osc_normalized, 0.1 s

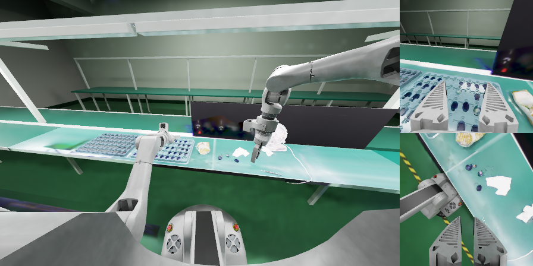R 238 -279 138, 0 0 -100, 73 -68 0, 38. L 513 237 110, 89 0 -46, 1 -100 1, 119. Base. Camera -236 25 570, 87 -1 -50, -1 -100 0

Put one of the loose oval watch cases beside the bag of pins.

[0.000, 0.000, 0.000, 0.000, 0.000, 0.000, 0.34, 0.000, 0.000, 0.000, 0.000, 0.000, 0.000, -0.98, 0.031, 0.004, 0.003]
